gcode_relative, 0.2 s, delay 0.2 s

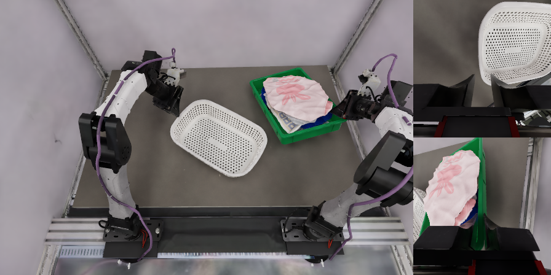R 404 -437 144, 76 27 -59, 11 -95 -30, 13. L 416 175 139, 20 -41 -89, -56 -79 24, 40. Camera -110 18 860, 49 3 -87, 0 -100 -4

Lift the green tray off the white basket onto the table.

T1 G91 G1 X-5.2 Y-1.5 Z-18.6 A0.2 B0.5 C0.5 S0.0
T2 G91 G1 X0.0 Y0.0 Z0.0 A0.0 B0.0 C0.0 S40.2
